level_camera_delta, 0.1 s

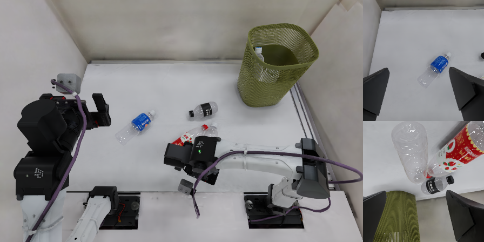R 75 711 270, 6 95 31, -93 -6 37, 89. L -268 495 336, -2 28 96, 100 0 2, 89. Camera 852, 0 87 50, 100 0 0

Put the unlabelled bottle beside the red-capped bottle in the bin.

R510513496499496491501 L500500500500500500499
